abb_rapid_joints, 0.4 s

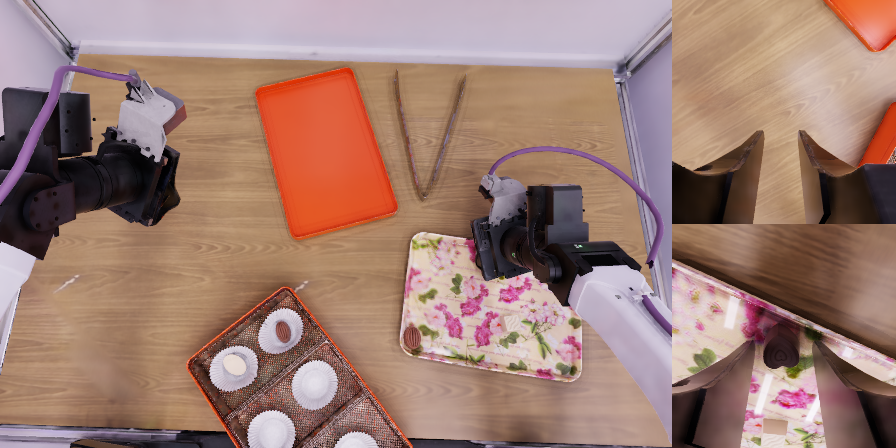R joints 4 98 57 -25 -6 -13, 345 -266 25, 39 14 -91, 33 -95 0, 48. L joints -6 94 88 -52 12 20, 381 244 197, 50 -28 -82, -49 -87 -1, 29. Camera 171 3 752, 29 1 -96, 3 -100 0
T_ROB_R: MoveAbsJ [4.1,98.3,56.8,-25.1,-6.2,-13.0], vmax, fine, tool0;
T_ROB_R: g_MoveTo 47.8;
T_ROB_L: MoveAbsJ [-6.0,93.7,88.2,-52.4,12.4,20.2], vmax, fine, tool0;
T_ROB_L: g_MoveTo 28.9;

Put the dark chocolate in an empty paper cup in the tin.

T_ROB_R: MoveAbsJ [4.6,98.7,56.3,-23.6,-5.5,-11.5], vmax, fine, tool0;
T_ROB_R: g_MoveTo 42.7;
T_ROB_L: g_MoveTo 27.8;
